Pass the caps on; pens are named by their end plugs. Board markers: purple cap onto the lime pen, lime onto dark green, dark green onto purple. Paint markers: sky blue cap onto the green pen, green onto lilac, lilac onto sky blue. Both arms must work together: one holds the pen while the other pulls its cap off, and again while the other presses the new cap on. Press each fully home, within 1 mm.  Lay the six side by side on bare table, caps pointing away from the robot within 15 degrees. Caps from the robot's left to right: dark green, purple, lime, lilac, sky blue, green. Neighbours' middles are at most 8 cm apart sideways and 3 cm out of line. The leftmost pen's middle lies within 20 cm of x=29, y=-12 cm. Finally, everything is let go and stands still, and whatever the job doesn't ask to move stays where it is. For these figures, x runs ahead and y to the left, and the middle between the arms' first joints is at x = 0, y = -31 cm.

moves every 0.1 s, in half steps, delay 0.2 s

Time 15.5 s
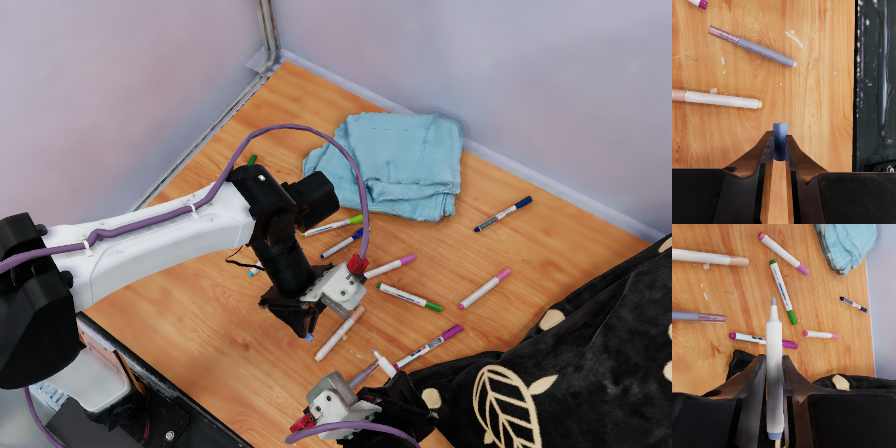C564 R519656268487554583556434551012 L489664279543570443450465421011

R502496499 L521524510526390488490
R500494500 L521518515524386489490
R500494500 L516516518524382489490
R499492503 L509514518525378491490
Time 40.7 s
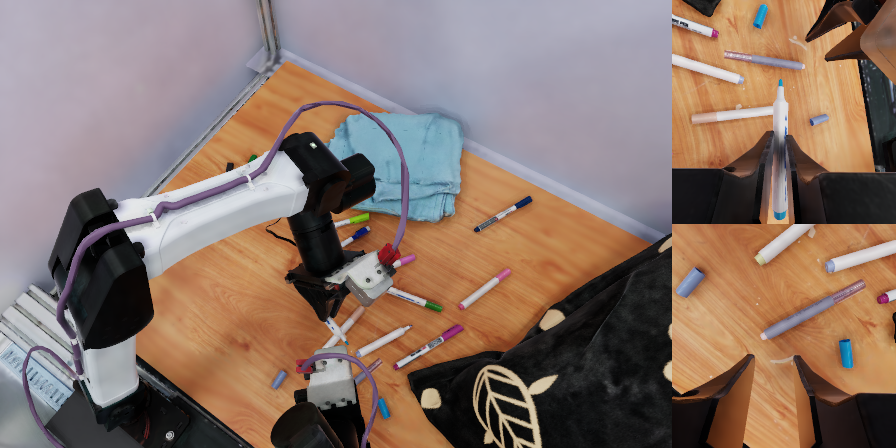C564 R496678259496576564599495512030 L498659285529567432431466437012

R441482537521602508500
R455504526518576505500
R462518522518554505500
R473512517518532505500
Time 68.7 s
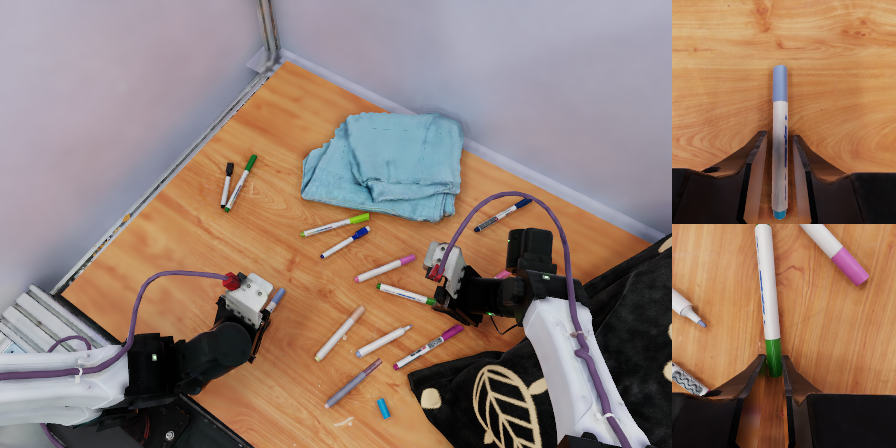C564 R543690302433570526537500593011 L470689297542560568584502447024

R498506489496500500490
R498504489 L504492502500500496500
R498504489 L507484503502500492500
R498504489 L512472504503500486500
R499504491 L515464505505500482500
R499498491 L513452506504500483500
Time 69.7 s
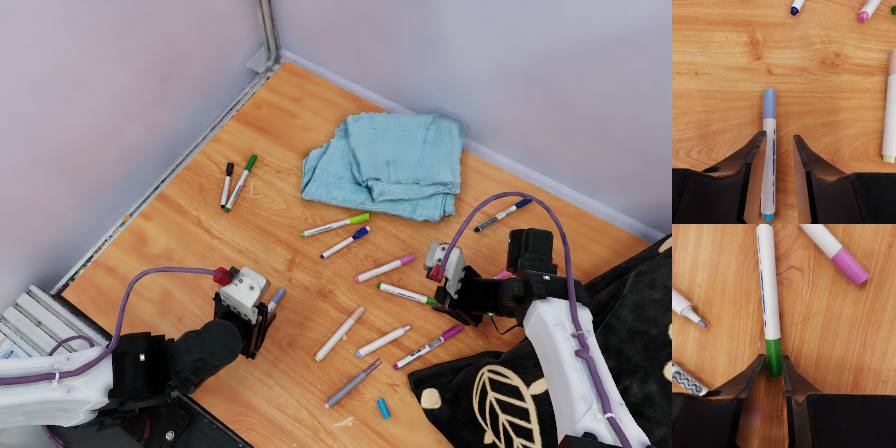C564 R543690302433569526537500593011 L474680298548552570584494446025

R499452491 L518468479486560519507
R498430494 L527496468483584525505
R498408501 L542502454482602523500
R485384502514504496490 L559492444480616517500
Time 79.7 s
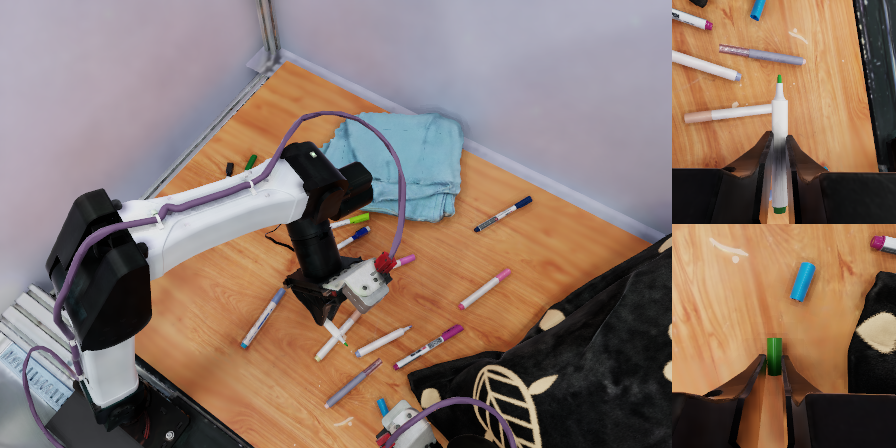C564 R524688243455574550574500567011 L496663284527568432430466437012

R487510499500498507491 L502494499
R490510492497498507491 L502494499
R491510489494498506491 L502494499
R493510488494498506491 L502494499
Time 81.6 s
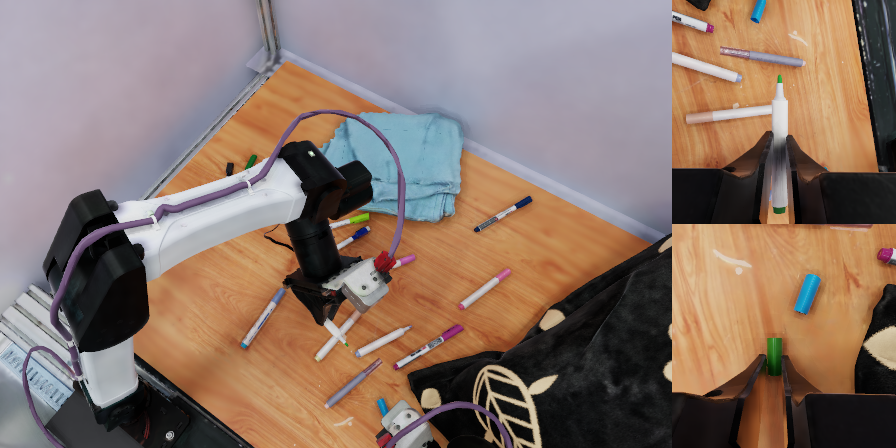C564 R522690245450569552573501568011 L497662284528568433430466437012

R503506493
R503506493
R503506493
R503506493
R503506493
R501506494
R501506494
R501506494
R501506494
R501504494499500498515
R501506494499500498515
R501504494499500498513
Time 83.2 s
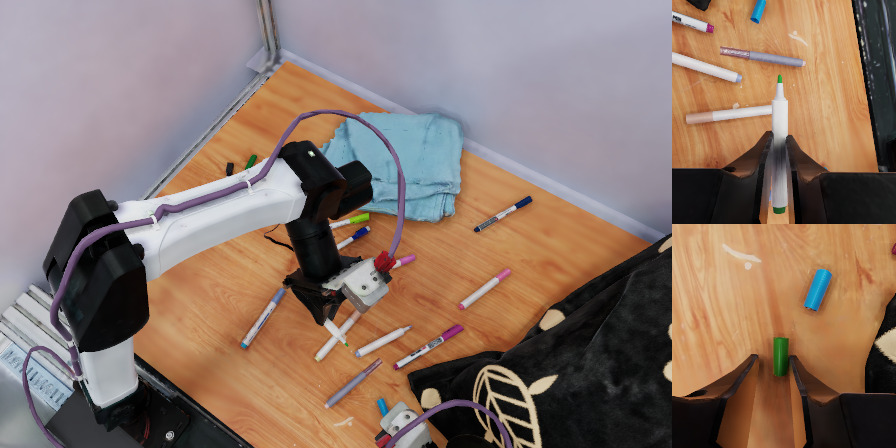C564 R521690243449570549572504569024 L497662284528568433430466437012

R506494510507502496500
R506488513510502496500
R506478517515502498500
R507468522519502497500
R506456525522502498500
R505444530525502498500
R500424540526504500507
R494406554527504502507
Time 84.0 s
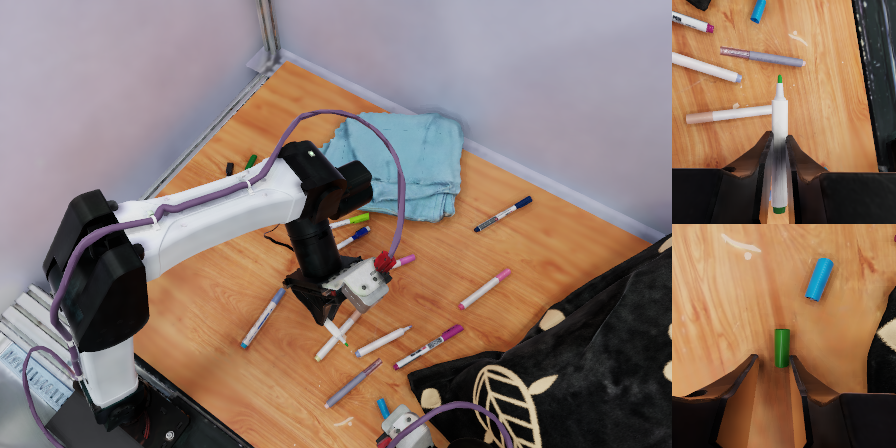C564 R522690241451573548573505568024 L497662284528568433430466437012

R483416586527518502505
R472428617527528502500
R469452626525536503500
R472464631524540504500
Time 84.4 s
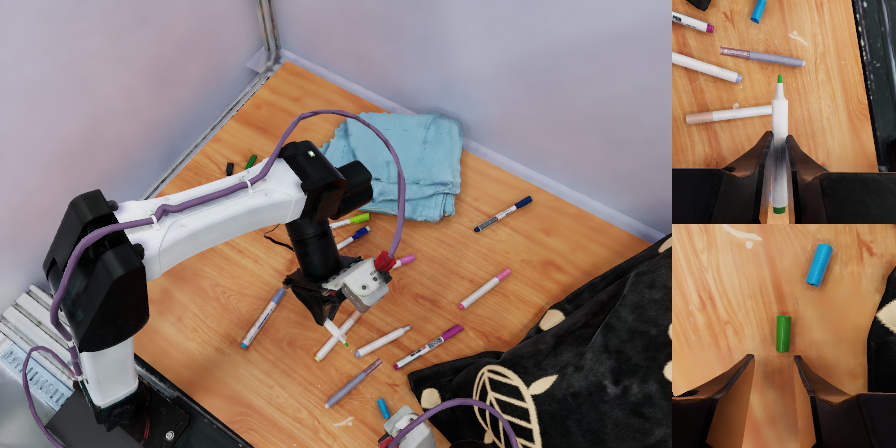C564 R522687240455576547576506564030 L497662284528568433430466437012

R475452629532536506500
R477446621536528508500
R480446596538518507500
R481444583536510508500
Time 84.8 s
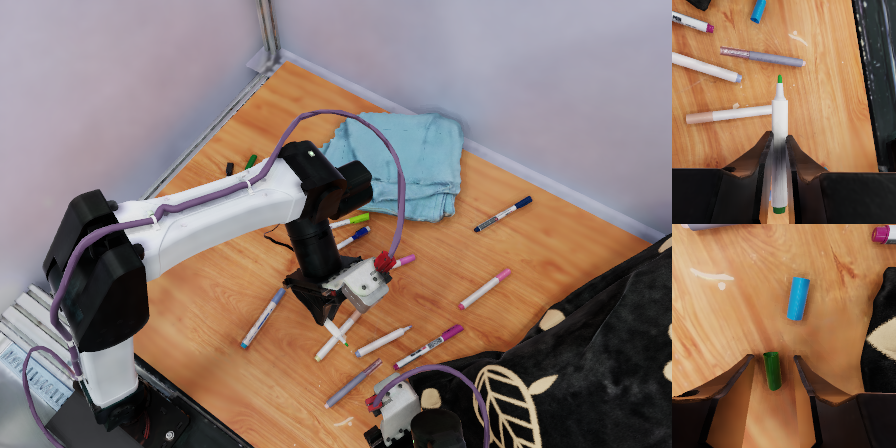C564 R520691248466581547586506551030 L497662284528568433430466437012

R482444576536506508500
R482444573536502508500
R480444574536500508500
R481444571536500508500
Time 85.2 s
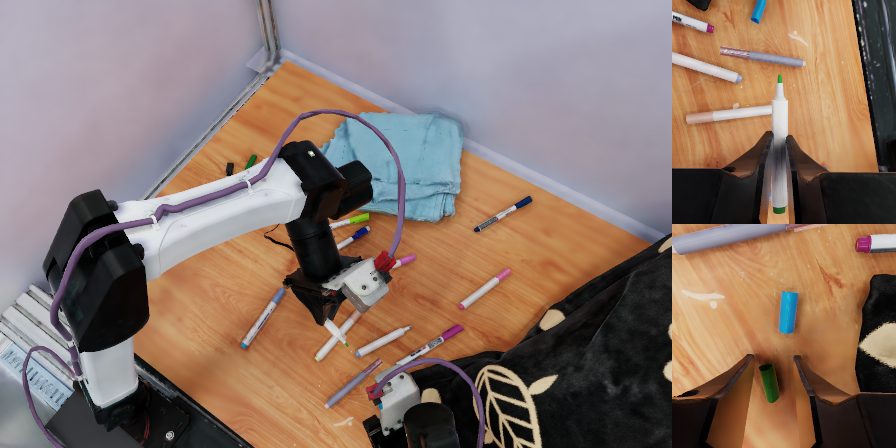C564 R520691250469581549589506546030 L497662284528568433430466437012

R480446569536500508500
R481448564533498507500
R482450558530498507500
R487458546525498506500
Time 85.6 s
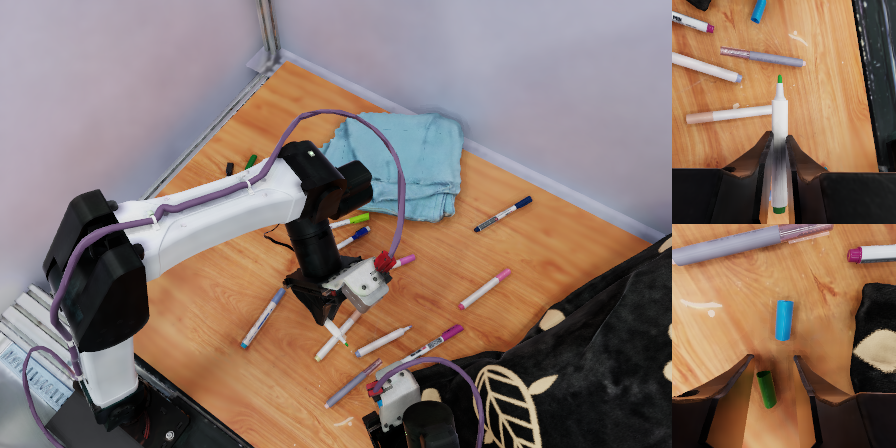C564 R520690252469579553589504546030 L497662284528568433430466437012

R491470534519500504500
R494480520514500503500
R496486512508500502500
R498492504
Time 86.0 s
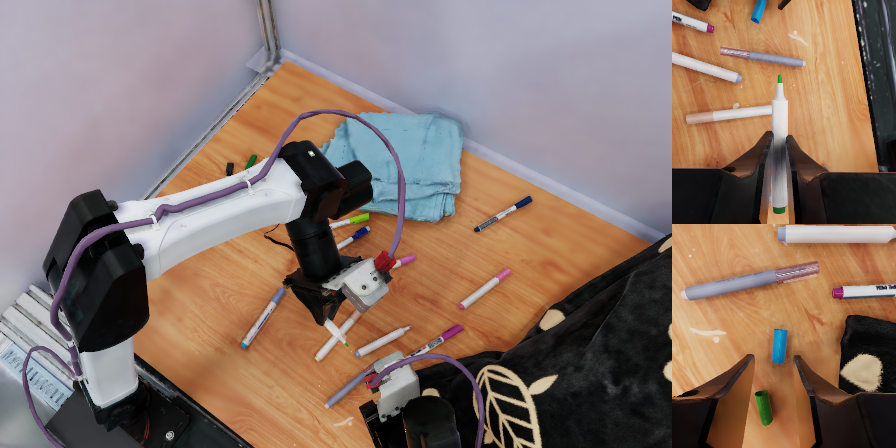C564 R518685258467574559589502546030 L497662284528568433430466437012

hold
hold
R502504496
R502504496
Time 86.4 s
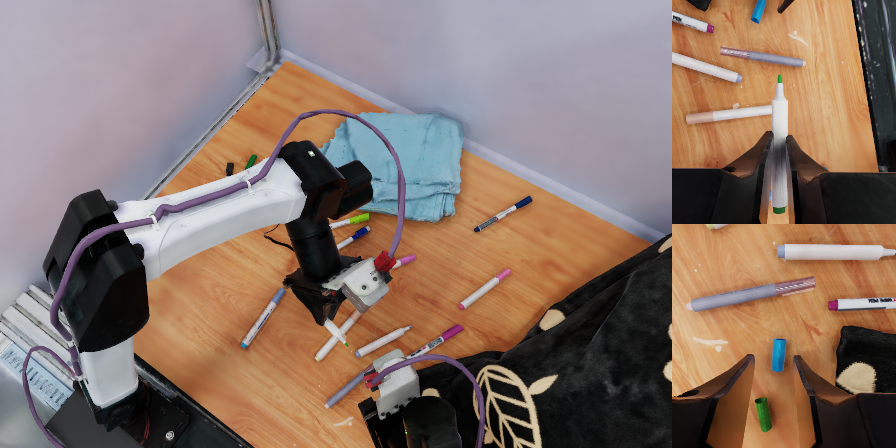C564 R518684260467571562589501546030 L497662284528568433430466437012

R502504496
R502504496
R501504494
R502504496
R502504496
R502504496
R504510495498506501500
R505514497498512501500
R508524497498516501500
R507536496498516501500
R504544495498512501500
R502548496498508501500
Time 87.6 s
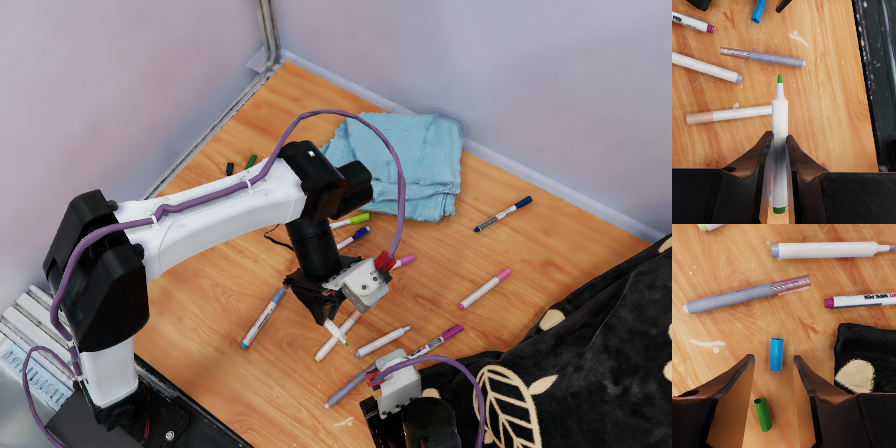C564 R518684260469571563590501543030 L497662284528568433430466437012

R501540497
R500532500
R500522500
R500518500
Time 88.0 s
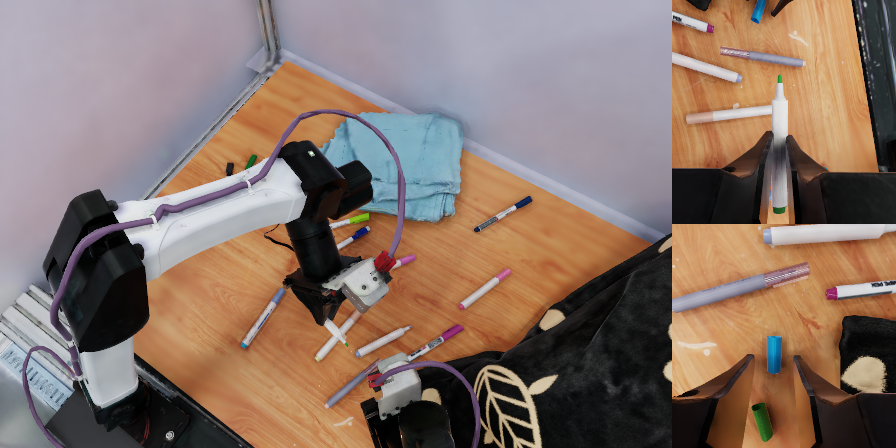C564 R519689259472572564592501539030 L497662284528568433430466437012

R500518496
R501518494
R500518493
R502520492
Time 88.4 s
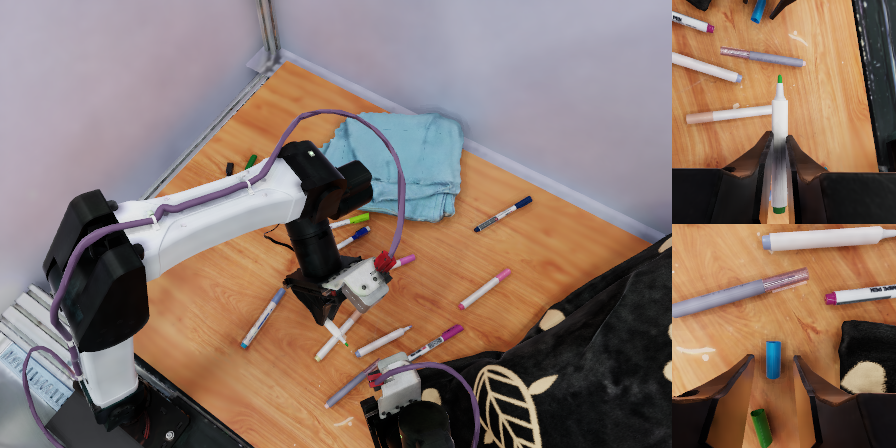C564 R519689260471570565592501539030 L497662284528568433430466437012

R502518492
R501510494
R500508496
R501508494
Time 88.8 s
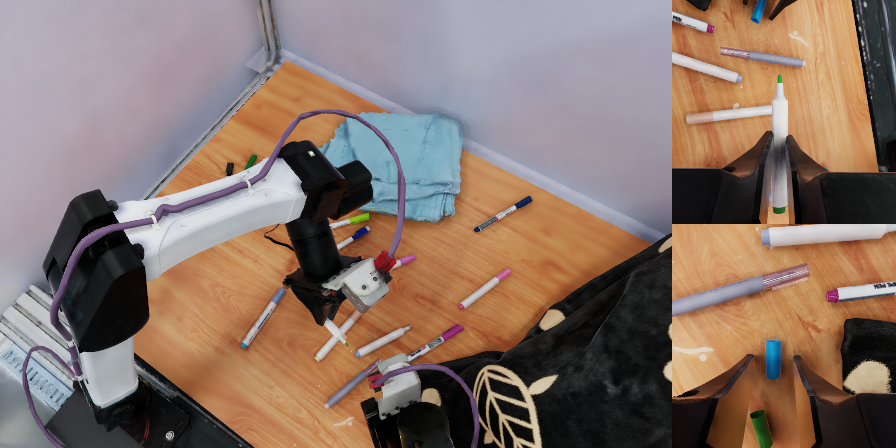C564 R519690260471570565592501539030 L497662284528568433430466437012

R501508494
R502508492
R502508492
R502508492
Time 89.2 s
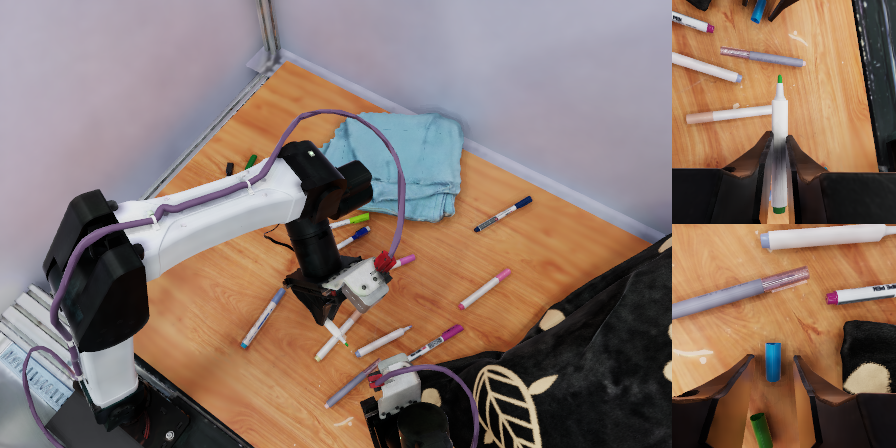C564 R519690260471570566592501539030 L497662284528568433430466437012

R502508492
R502508492
R502506492
R502506492
R502506492496500498470
R503506493496500498470
R499506491494500499480
R497506492496498500491
R497506492496498500491
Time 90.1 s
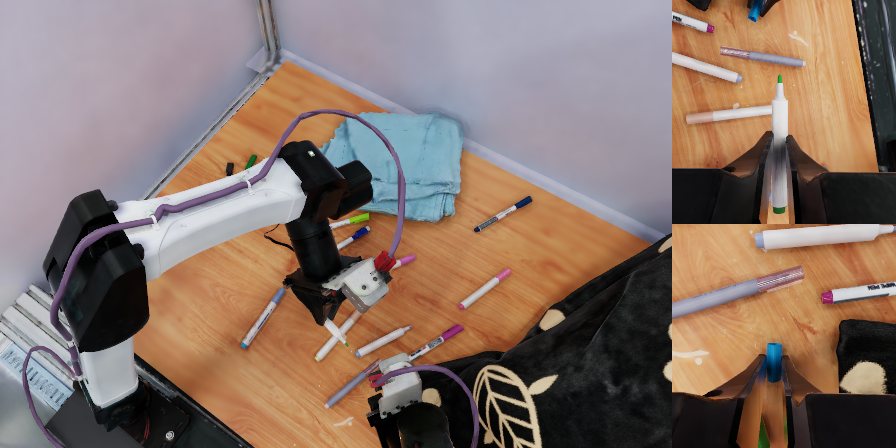C564 R519690260473570566593500538011 L497662284528568433430466437012

R497506492496498500491
R497486492
R497468492
R494426494498496494491
R489384502504492488491
R475366528524480471491
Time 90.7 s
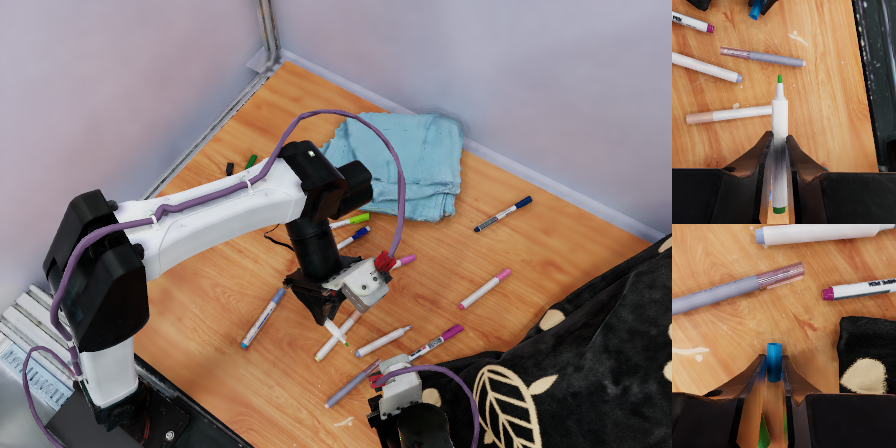C564 R520690259473572564593500538011 L497662284528568433430466437012

R469364553545472455491
R466390559554464440491
R472408560557462429491
R478406570560464431491
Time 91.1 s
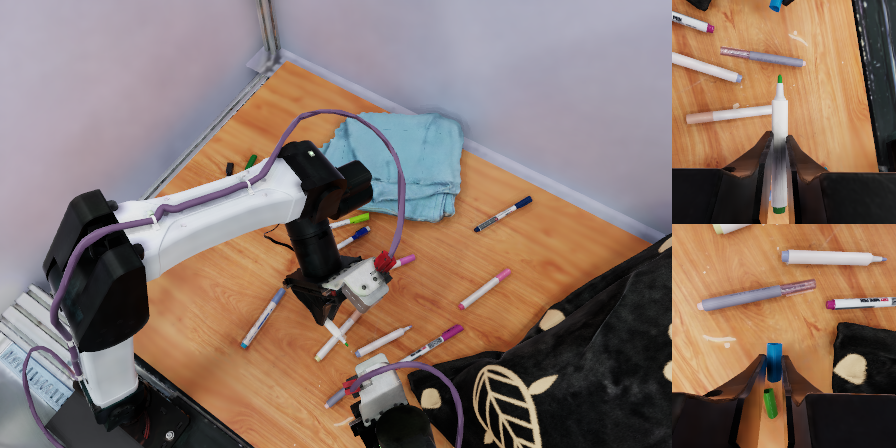C564 R514678258475572565587487548011 L497662284528568433430466437012

R479400579563468439491
R473400588558474454491
R465400591554480466491
R463408587545488481491
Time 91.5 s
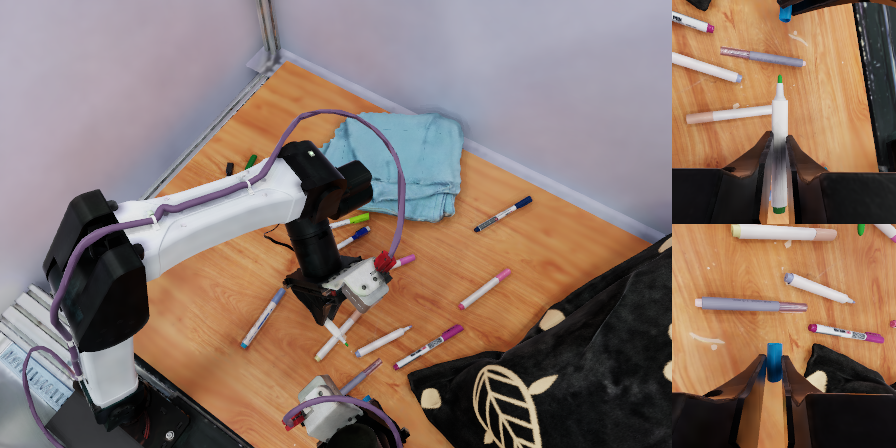C564 R511676261483569571564453561011 L497662284528568433430466437012

R465412579539494494491
R472418565533500503491
R478422554529502508491
R481424545527502509491
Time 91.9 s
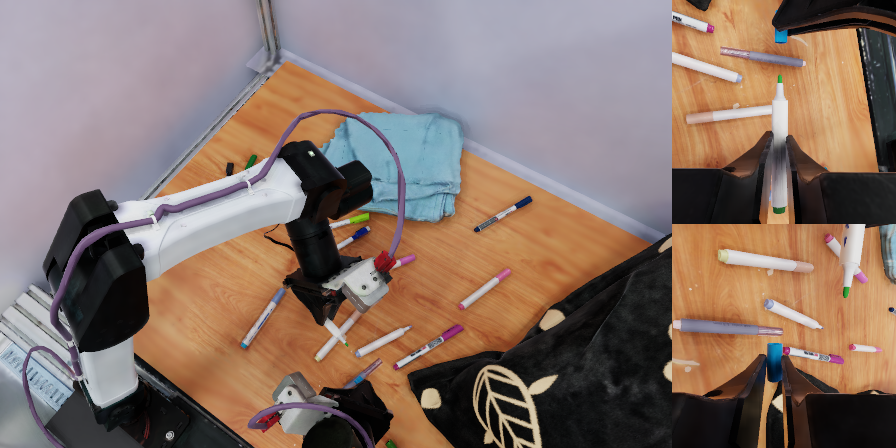C564 R508673267486564575551440561011 L497662284528568433430466437012

R481428541525502510491
R481430541525500510491
R481430541525500510491
R483434537523500509491
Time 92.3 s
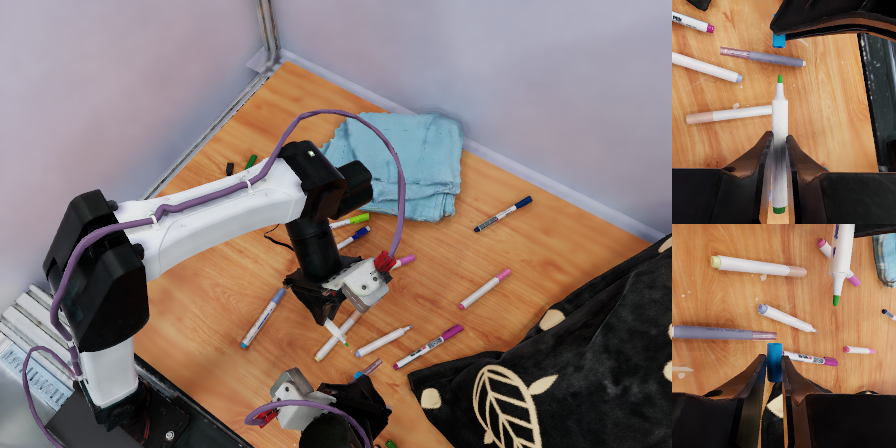C564 R508672268487563577551438560011 L497662284528568433430466437012

R488450526517502508491
R496470512509502504491
R501486502
R501494497
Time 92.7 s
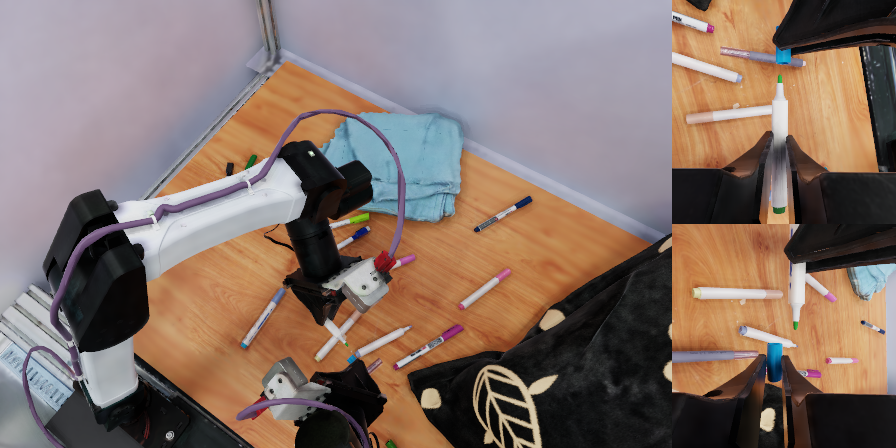C564 R505665273485555582553435554011 L497662284528568433430466437012

R501496497
hold
hold
R501504497
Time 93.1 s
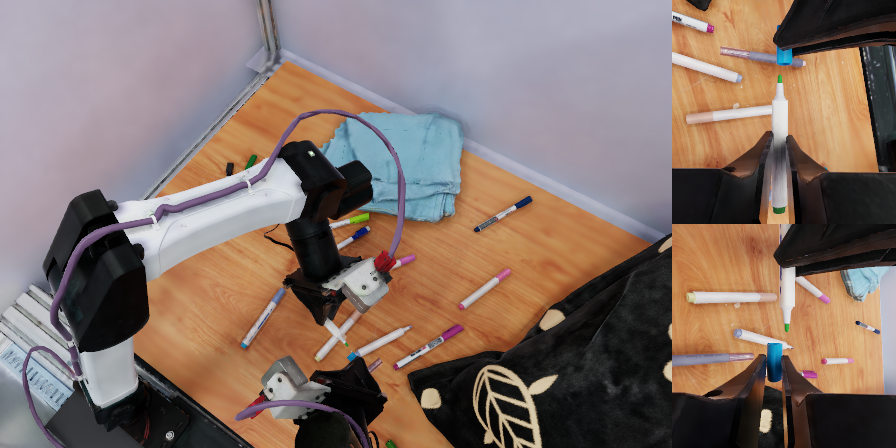C564 R505664273485554583554434552011 L497662284528568433430466437012

R501504497
R501504497
R501504497
R501504497
R501504497
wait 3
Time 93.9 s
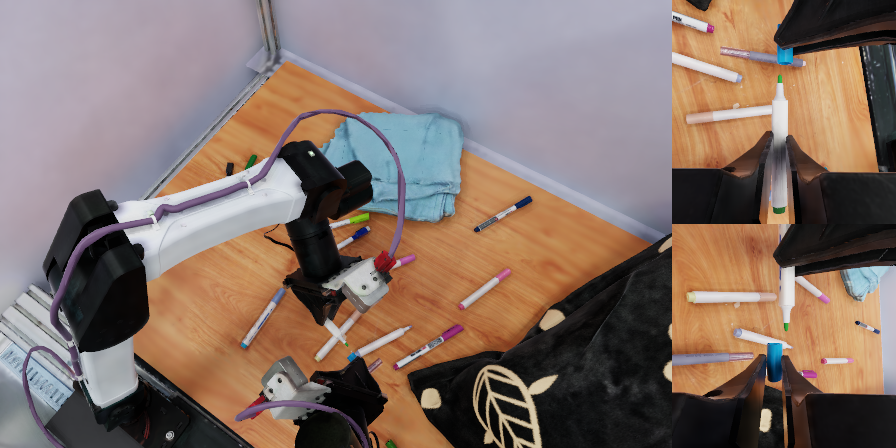C564 R505664273486554583554434552011 L497662284528568433430466437012

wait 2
L501504497
L501508494
L500510493
L500512493
L499512491
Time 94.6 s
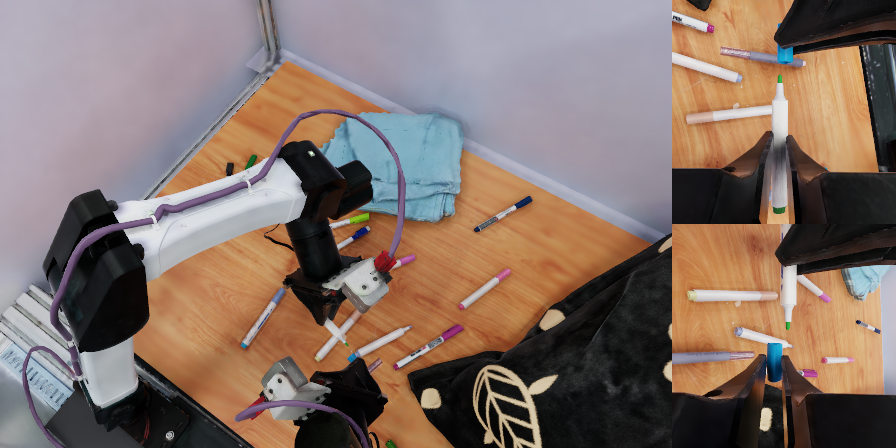C564 R505664273486554583554434553011 L497662284528568433430467437012

L496510490
L496508490
L496508490
L496506490
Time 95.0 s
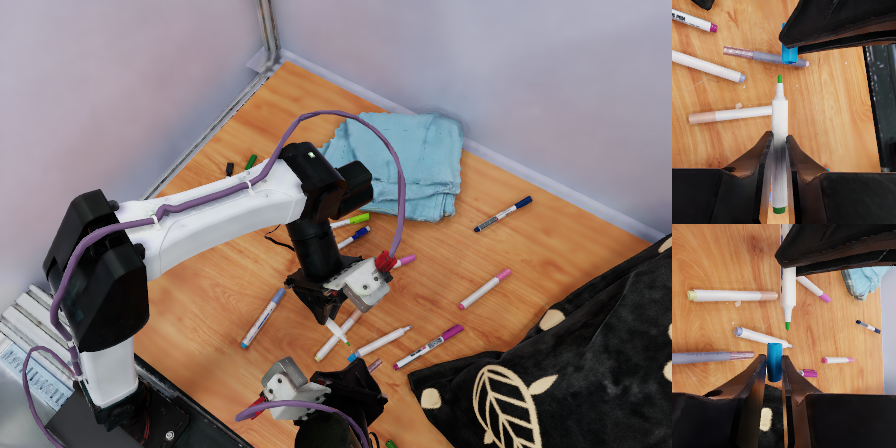C564 R505664273486554583554434553011 L497663285529568433431467436012

L496506490
L496504490
L500500493
L501498494
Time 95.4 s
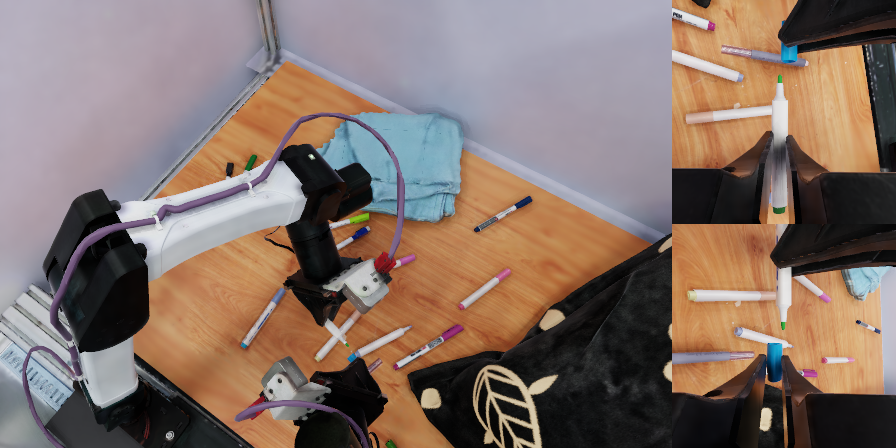C564 R505664273486554583554434553011 L497664284529568433431466436012

L502494499
L500494500
L500494500
L500494500
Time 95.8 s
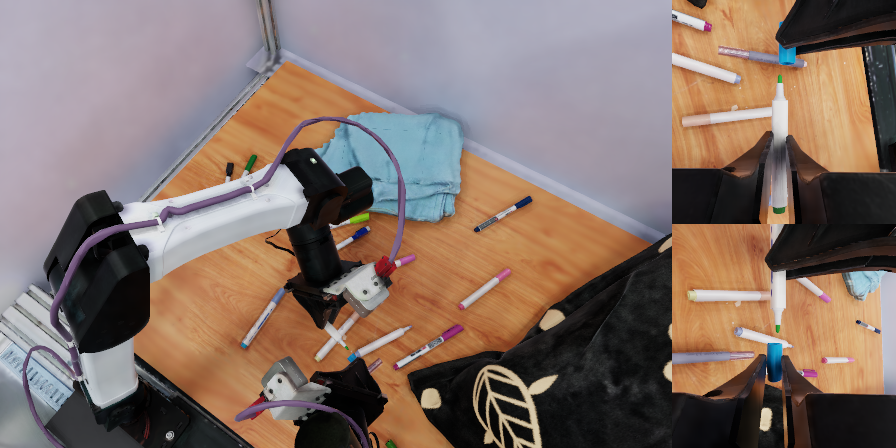C564 R505664273486554583554434553011 L497664283528568433431466437012

L500494500
L500496500
hold
hold
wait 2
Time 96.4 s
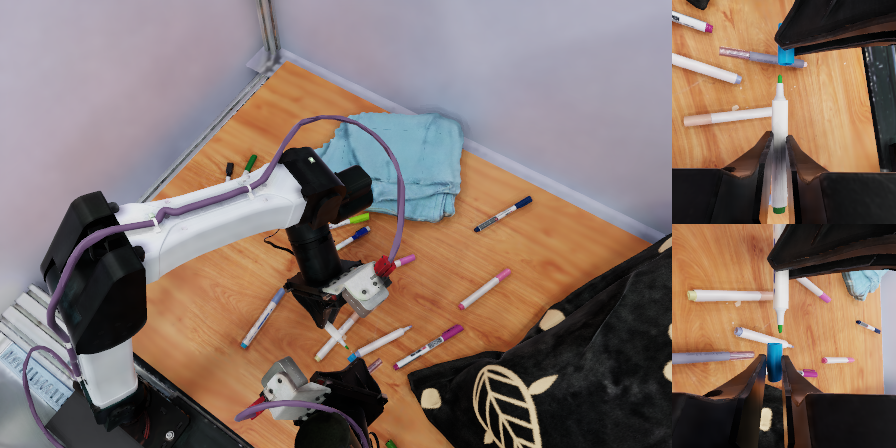C564 R505664273486554583554434553011 L497664283528568433431466436012

L501500497
L501500494
L502500489498502501490
L503500486498504501490
L505500482500506500490
L505500482500506500490
L505500485
L504500488500504500490
L503500493
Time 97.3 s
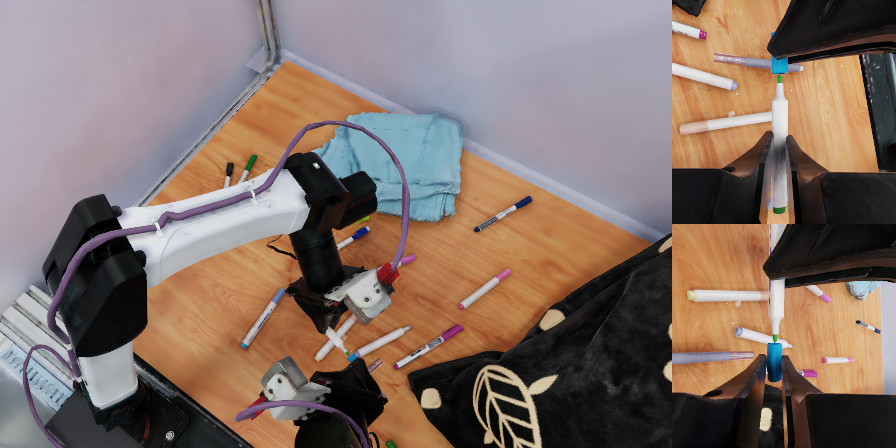C564 R505664273486554583554434553011 L497664281527568432429466438012

L502500496
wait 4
L504500500
L507500500
L509498499
L511498498
L511498495
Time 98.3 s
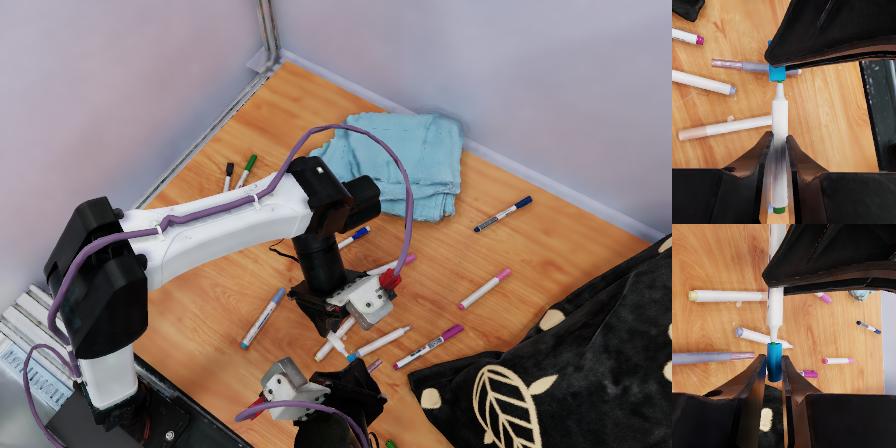C564 R505664273485555583553434553011 L498664280526568432428466439012

L513498494
R499500506 L512500493496496498490
R495498508 L511502488494494494490
R489492512505498504491 L515500486490494492490
